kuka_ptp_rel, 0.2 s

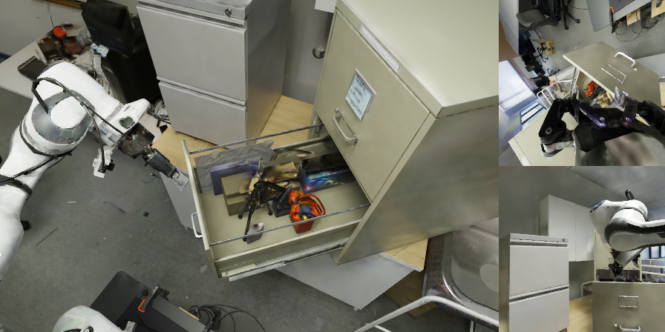R joints -1 -27 23 -113 -33 80 34, 384 6 477, 10 -68 -73, 36 71 -61, 80. Camera 110 -346 1106, 51 30 -81, 50 -87 -1

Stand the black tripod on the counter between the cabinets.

PTP_REL {A1 0.12, A2 0.15, A3 0.04, A4 0.01, A5 0.01, A6 -0.05, A7 -0.06}
